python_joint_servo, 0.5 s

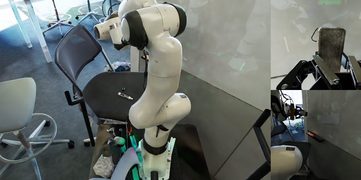R joints 22 5 5 -119 -97 110 42, 669 92 403, 73 -67 -12, 0 18 -98, 51. Camera -474 89 895, 72 2 -69, 4 -100 1
arm.servo_j([0.387, 0.095, 0.087, -2.070, -1.690, 1.920, 0.732])
arm.gripper.move(0.051)

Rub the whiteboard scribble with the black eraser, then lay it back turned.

arm.servo_j([0.332, 0.137, 0.014, -2.005, -1.862, 1.962, 0.642])
arm.gripper.move(0.011)
